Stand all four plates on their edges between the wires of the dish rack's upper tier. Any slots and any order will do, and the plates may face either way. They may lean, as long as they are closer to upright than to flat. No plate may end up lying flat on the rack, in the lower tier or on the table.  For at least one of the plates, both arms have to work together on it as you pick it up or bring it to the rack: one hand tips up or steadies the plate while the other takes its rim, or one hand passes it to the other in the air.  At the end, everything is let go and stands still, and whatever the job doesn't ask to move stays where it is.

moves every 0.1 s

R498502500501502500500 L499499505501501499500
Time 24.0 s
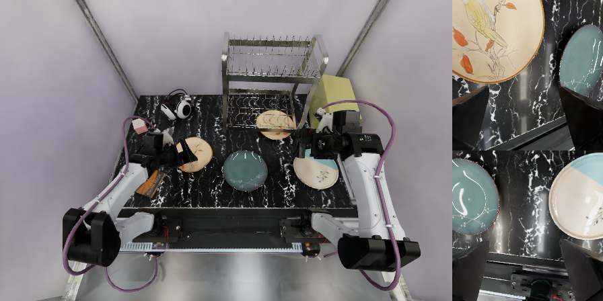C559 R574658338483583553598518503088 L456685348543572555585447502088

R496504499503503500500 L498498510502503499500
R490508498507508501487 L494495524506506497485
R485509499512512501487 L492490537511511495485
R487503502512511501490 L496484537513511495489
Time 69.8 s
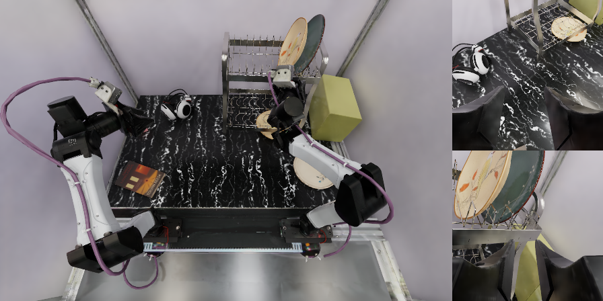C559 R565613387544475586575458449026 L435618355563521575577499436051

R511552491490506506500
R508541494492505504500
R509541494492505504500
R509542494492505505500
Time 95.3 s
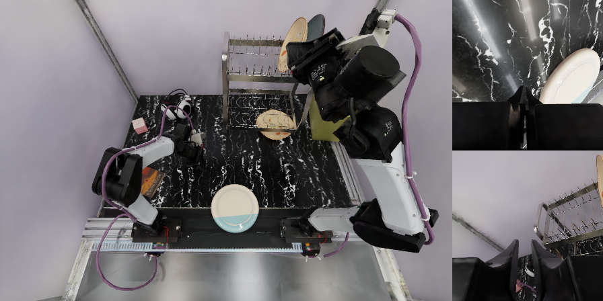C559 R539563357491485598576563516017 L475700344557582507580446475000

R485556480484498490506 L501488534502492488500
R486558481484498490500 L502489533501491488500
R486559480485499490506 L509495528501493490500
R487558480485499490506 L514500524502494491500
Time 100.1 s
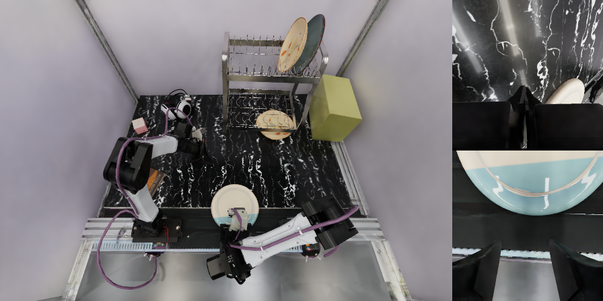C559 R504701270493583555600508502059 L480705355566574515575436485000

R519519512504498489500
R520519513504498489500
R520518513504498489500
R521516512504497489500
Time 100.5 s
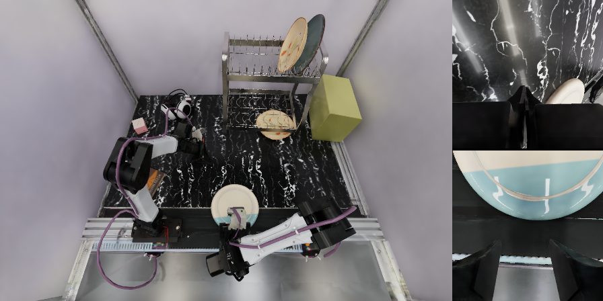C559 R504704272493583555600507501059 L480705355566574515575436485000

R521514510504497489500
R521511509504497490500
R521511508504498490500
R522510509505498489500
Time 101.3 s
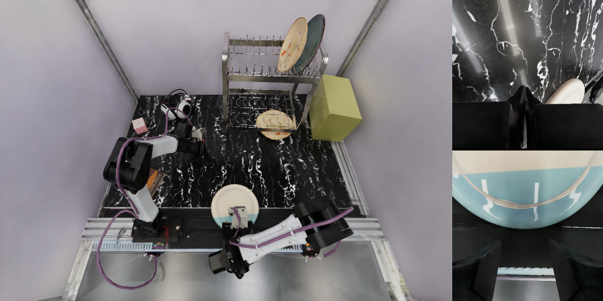C559 R508707274499583556600499503059 L480705356566574515575436485000

R504498503
R501499502
R499498501
R498499501
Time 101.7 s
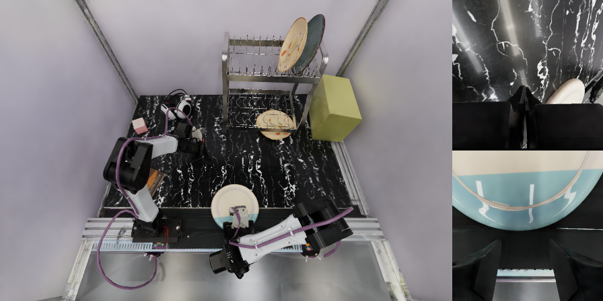C559 R510707274501582557600497504059 L480705356566574515576436485000

R497499501
R497499501
R497499500
R497499499
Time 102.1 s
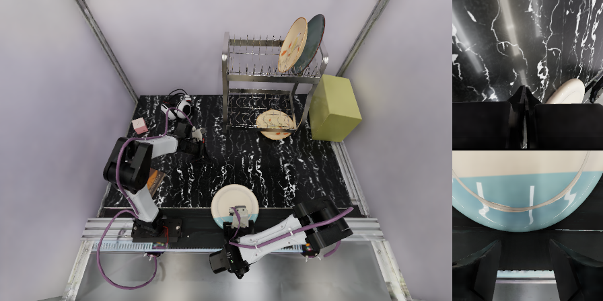C559 R510707274500582558600497504059 L480705356566574515576436485000

R498499499
R498499499
R498499499
R498496500499498501500 L500497496499500500514
R499494500499496501500 L500494491498500499507
R500488502498490501500 L499489477495499499515
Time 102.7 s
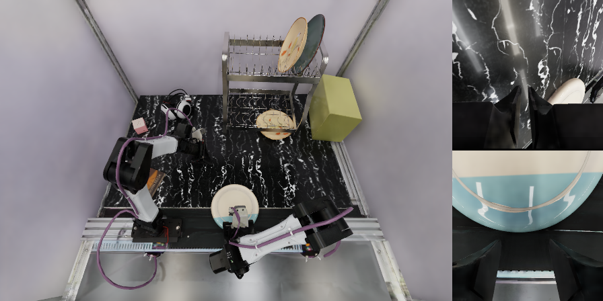C559 R510707275500581558600496505059 L479706355565574514576436485011

R501482504497485502500 L498483465492499498506
R501481504497486503500 L499480469493499498508
R502481507496484503500 L501479465493501498512
R502484508497483503500 L502483459492501497512
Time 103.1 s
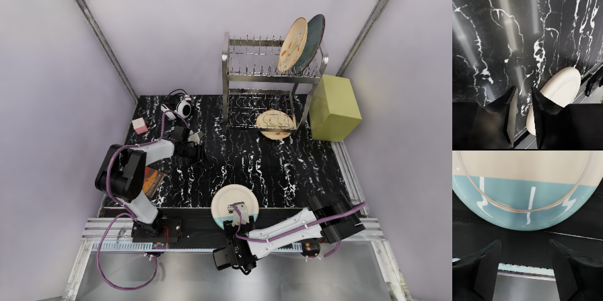C559 R511702276493583555598497518059 L478702347565575512576436489023

R504487510497481501500 L501486449490502497509
R504486511497480502500 L501486444489502497512
R502487511496478503500 L502485446490502496511
R503489510496478502500 L503487448489502496508
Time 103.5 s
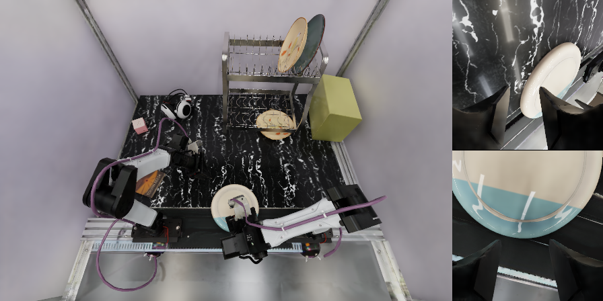C559 R514699281484583553594496534059 L477700333565575507576435493038

R503491510495477502500 L502490446488501496506
R502492508495477502500 L502491446488501496506
R502494508495477503500 L502492447488501496505
R503493509495474503500 L502493447487501496500
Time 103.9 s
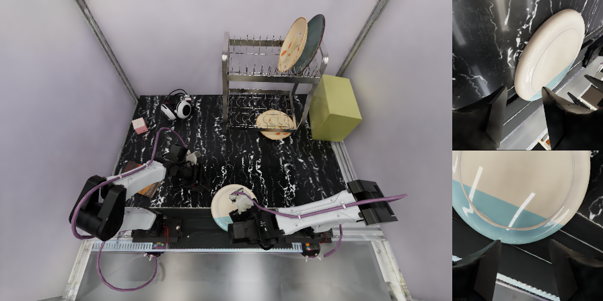C559 R518696287477584548587495550059 L476699318566575501575434498044

R503493511494471504500 L503495447487501496500
R499495506495476504500 L503497459488501497500
R499495507495473504500 L504500462488501497500
R499496507496470504500 L506503466488500497500
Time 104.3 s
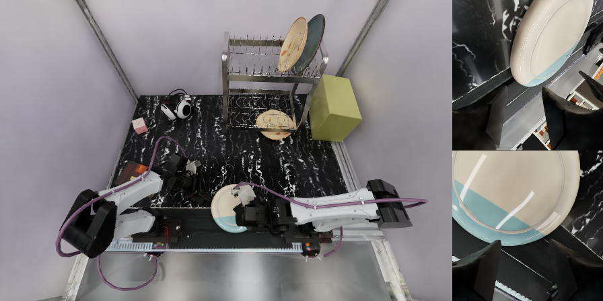C559 R522695292469586541576496565059 L476700307567574495574433503045

R503497511496467505500 L510510470489501497500
R504495514496466507500 L514513480492501496500
R501494511497463508500 L516510494496500496500
R499496510497461509500 L516509500498499495500
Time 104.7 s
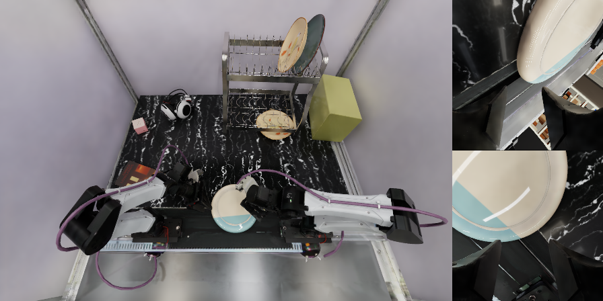C559 R528695300462587530560498580059 L478706300566574488575434507045

R499498509498460509500 L513503501499500495500
R499498509499459510500 L510499502500500496500
R498498507500458512500 L507496501500500497500
R497498506500458513500 L505496499
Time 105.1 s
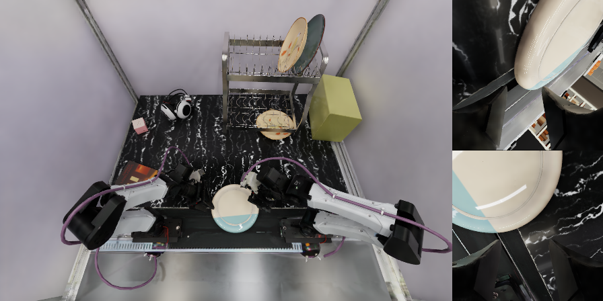C559 R533696306455588517537501593059 L480707301568573489573433508045

R498501504500458513500 L504496498
R498503503500459513500 L503497498
R497507500500459513500 L503497498
R495508499500460515500 L502497498
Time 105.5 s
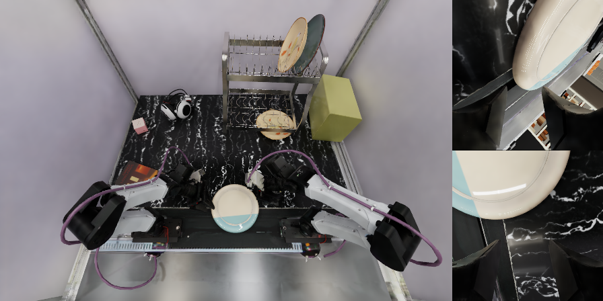C559 R537699310449586501509504600059 L480707301568572489573432508045

R490510497501462516500 L502497498
R487512497501465517500 L501498499
R482512495501472516500 L501498500
R481511494501480515500
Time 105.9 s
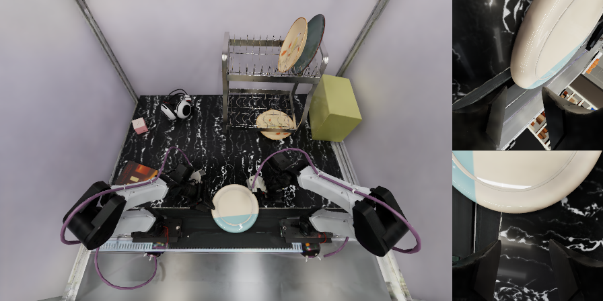C559 R539705310448584484482507598059 L481706300569572488573432508045

R480508494501487514500
R480506496501492513500
R480503498501494512500
R481503497500496512500
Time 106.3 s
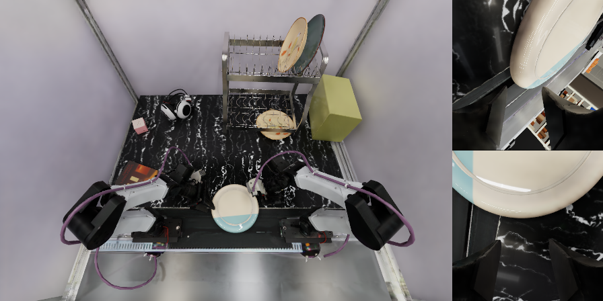C559 R538708310447583483477505597059 L481706300569572488573432508045

R481503496500496511500
R481504494500496511500
R481503494499496510500
R483500495499497510500
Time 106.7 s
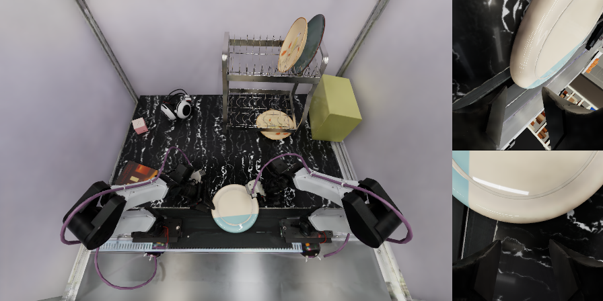C559 R537711310446582483475503597059 L481706300569572488573432508045

R484498496498497510500
R486498494497498509500
R487498493497498509500
R487497493497498508500
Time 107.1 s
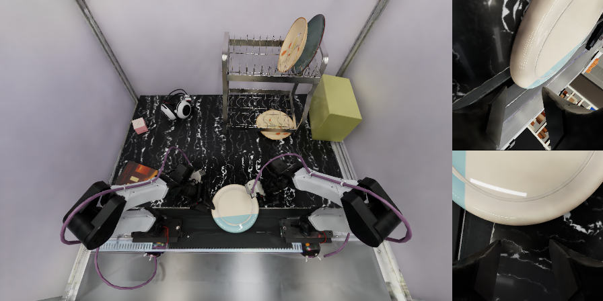C559 R536711311445582484474502597059 L481706300569572488573432508045

R487497492497498508500
R489497492497498508500
R491497493497498506500
R493497493497499505500
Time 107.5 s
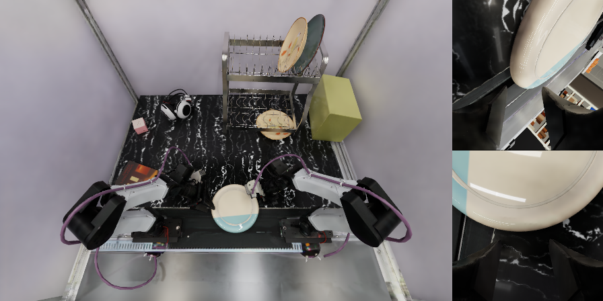C559 R534711310442580483473501596059 L481706300569572488573432508045

R494498494497499504500
R495498495497499503500
R496498496498499503500
R498498498
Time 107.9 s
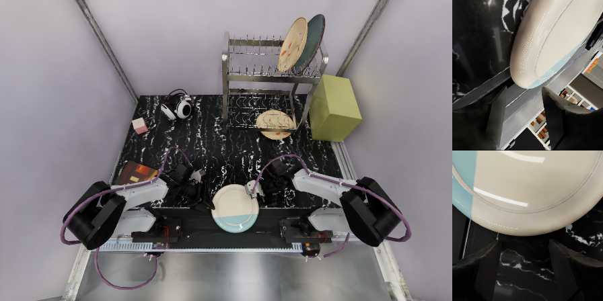C559 R533710309440578481472503596059 L481706300569572488573432508045

hold
hold
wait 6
R499500501 L501501499499500502500
L503502500499500503500
